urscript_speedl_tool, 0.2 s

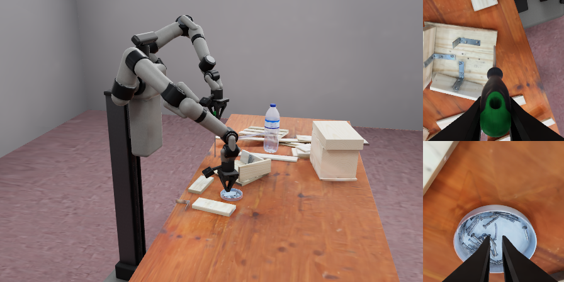R 69 809 1612, 0 100 -1, -32 1 95, 12. L 24 564 1874, 0 100 0, -79 0 62, 24. Camera 847, 0 34 94, 100 0 0

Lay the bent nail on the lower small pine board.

speedl(in_tool([0.004, -0.007, 0.019, 0.00, -0.01, 0.02]), a=5) # right
rq_move(223) # right
speedl(in_tool([0.000, 0.000, 0.000, 0.00, 0.00, 0.00]), a=5) # left
rq_move(217) # left
